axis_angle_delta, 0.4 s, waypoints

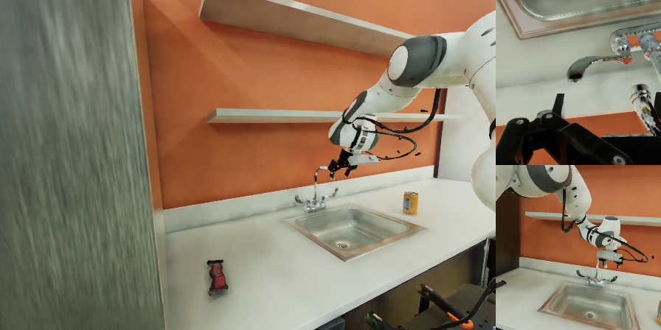R 722 -340 183, 48 -7 -87, 15 99 0, 84. Camera -51 478 407, 92 -37 -14, -38 -92 -4

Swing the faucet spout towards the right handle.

position: -0.5 -0.6 -0.4; rotation: 0.12 0.97 0.19 1.4; gripper: 8.4
